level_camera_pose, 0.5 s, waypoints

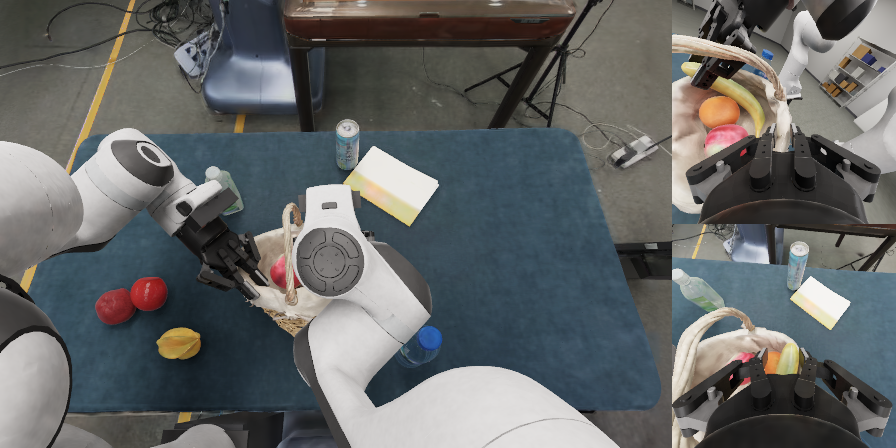R -14 648 263, 0 90 44, 100 -2 6, 50. L -157 649 175, 64 45 -62, -43 -45 -78, 21. Camera 854, -2 91 41, 100 2 0
R496662316500590544600498506050 L461662294564545438457455422021

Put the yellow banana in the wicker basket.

R497659316501589546600496506050 L461662294565545439457455422000
